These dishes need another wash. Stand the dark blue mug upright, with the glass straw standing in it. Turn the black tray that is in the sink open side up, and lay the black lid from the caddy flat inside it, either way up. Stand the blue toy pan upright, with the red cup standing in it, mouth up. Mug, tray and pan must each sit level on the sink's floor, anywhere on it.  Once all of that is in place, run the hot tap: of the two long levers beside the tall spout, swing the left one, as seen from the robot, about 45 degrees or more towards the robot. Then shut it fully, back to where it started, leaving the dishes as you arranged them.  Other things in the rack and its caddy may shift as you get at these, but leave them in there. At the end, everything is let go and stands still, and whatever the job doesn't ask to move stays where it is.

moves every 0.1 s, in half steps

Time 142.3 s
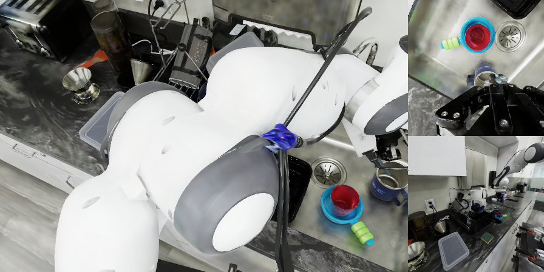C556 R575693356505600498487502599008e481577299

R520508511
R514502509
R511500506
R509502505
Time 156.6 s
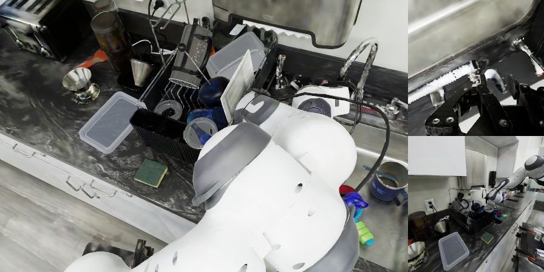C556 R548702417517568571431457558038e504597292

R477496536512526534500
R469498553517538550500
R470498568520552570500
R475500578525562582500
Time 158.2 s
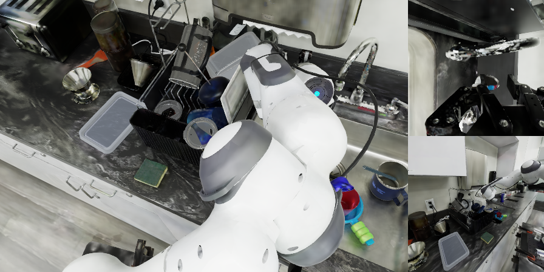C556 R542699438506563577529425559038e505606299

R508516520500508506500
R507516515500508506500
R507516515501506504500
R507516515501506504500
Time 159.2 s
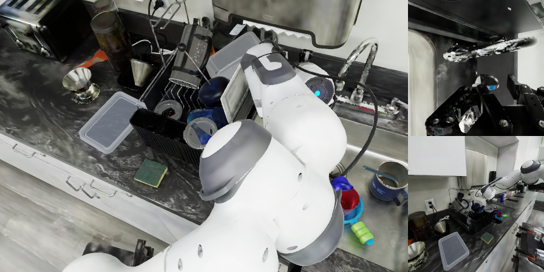C556 R542699438506563577531425559038e505606300

R503510497499506502512
R502506488499506502512
R500500470499504502516
R496494450499504502506
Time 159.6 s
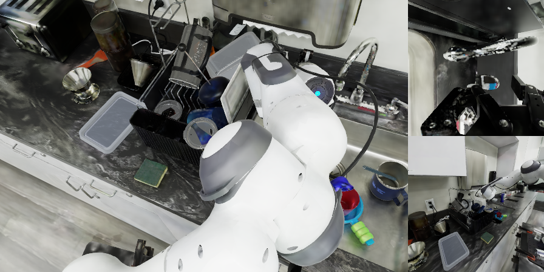C556 R542699438506563578532425558054e505606298

R495492422499504502507
R493490398
R489494372
R484496355498500495500
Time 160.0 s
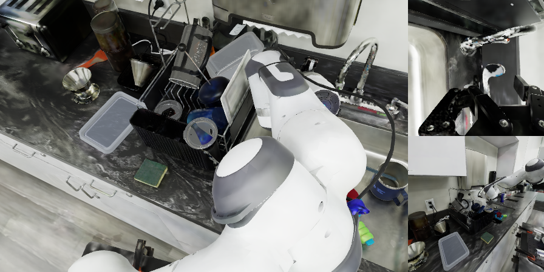C556 R543697427506562578535426557058e509603289

R474498341490498492500
R466496334484498490500
R455492328475496487500
R448486326465494484500
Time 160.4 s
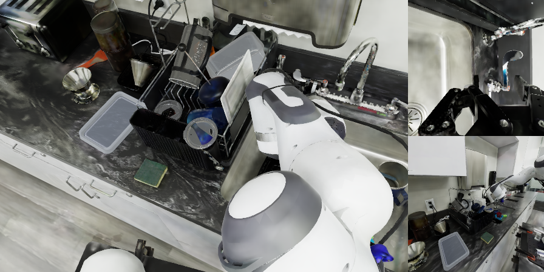C556 R540698406505566575534428561058e510595275

R445482329462494483505
R445482333457496483505
R454482362464498488500
R465484386469500492500
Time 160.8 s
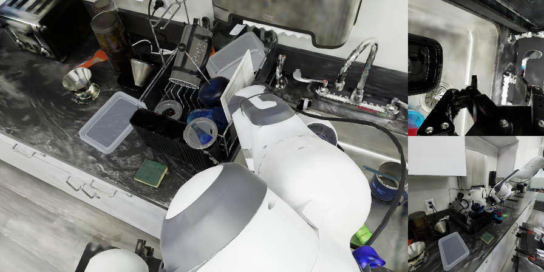C556 R534697388507576564526436573063e499580270

R479488421479502495500
R488492447486502497500
R495494466491504497500
R498498476494504498500
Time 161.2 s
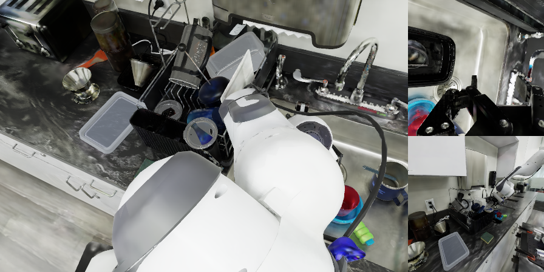C556 R532695382508580560525440576063e492573270

R498498480
R499498485
R500496487
R501496490
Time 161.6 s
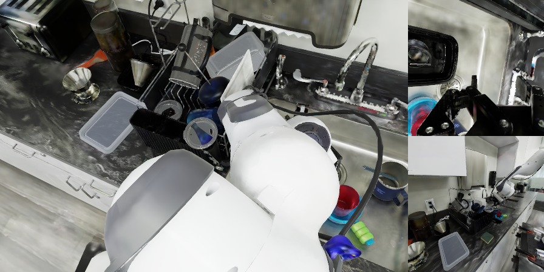C556 R532696381509581559526441577063e491572270

R500496494
hold
hold
hold
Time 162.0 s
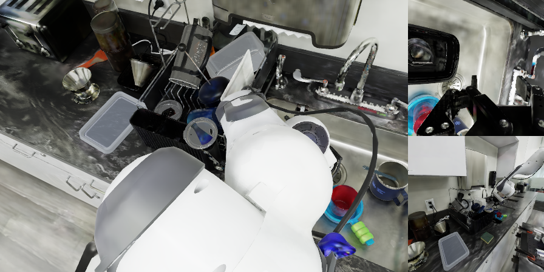C556 R532695379510581558526442577063e490571270

hold
hold
R499500504
R499500504
R499502504
R499502504
R499500504
R499500504
R499500504
R499502504
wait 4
R503498503
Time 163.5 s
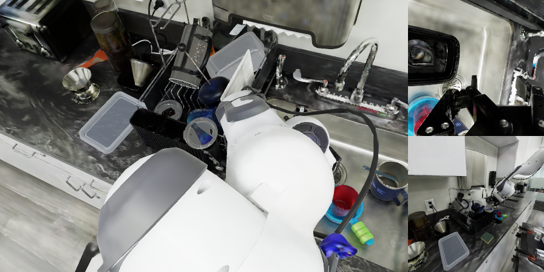C556 R531695380509581558526442577063e490571270

R504498501
R504498501
R504498501
R504498501
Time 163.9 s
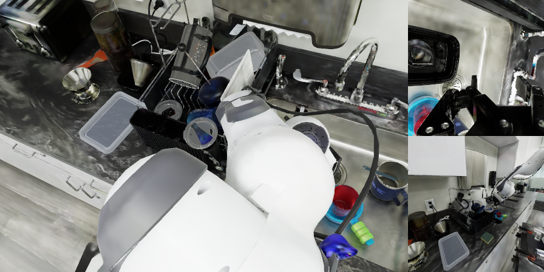C556 R531695379510581558526442577063e490571270

R503498503
hold
hold
hold
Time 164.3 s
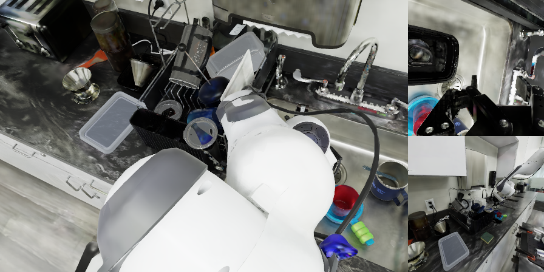C556 R532695380510581558526442577063e490571270

hold
hold
hold
hold
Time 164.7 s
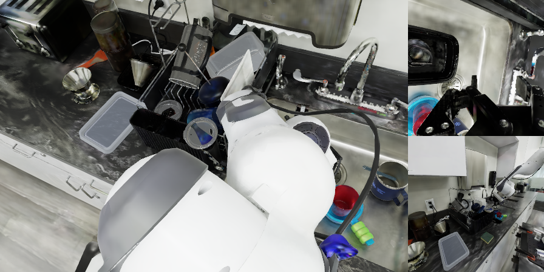C556 R532695380510581558526442577063e490571270

done
